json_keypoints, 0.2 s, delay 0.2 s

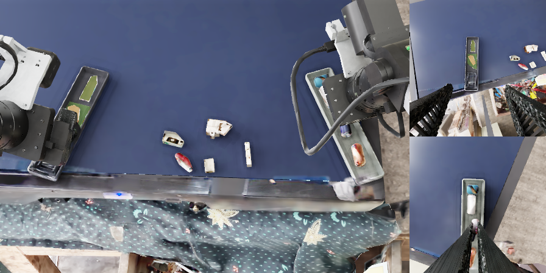R 491 -145 151, 39 13 -91, 30 -95 -1, 10. L 414 272 234, 51 -19 -84, -33 -94 1, 93. Camera -15 21 940, 50 5 -87, 1 -100 -5
{"right": {"points": [444.5, -160.6, 260.2, 486.5, -131.0, 150.7, 495.5, -159.6, 150.6]}, "left": {"points": [352.2, 294.5, 334.4, 395.2, 218.9, 234.3, 432.3, 325.5, 233.4]}}

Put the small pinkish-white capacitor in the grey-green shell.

{"right": {"points": [447.3, -162.1, 251.6, 494.9, -133.3, 144.5, 502.7, -158.0, 144.4]}, "left": {"points": [352.4, 294.6, 334.6, 395.0, 218.4, 234.4, 432.6, 326.0, 233.4]}}
